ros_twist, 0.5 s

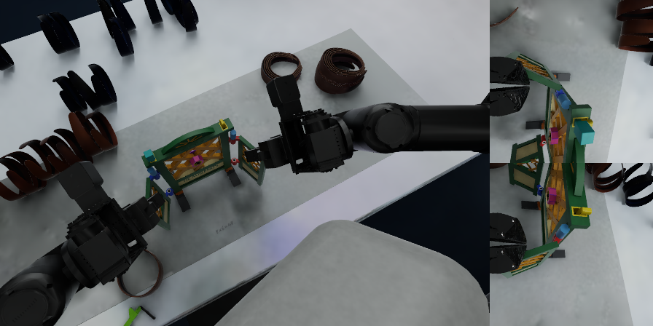R 416 -118 227, 46 26 -85, 2 -96 -28, 0. L 412 125 225, 47 -24 -85, 2 -96 29, 0. Camera 165 21 872, 34 -17 -93, -44 -90 0

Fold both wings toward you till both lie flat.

right_twist: {linear: {x: 0.008, y: -0.024, z: -0.001}, angular: {x: 0.00, y: 0.00, z: 0.00}}
right_gripper: {position: 0.000}
left_twist: {linear: {x: 0.005, y: 0.025, z: -0.001}, angular: {x: 0.00, y: 0.00, z: 0.00}}
left_gripper: {position: 0.000}
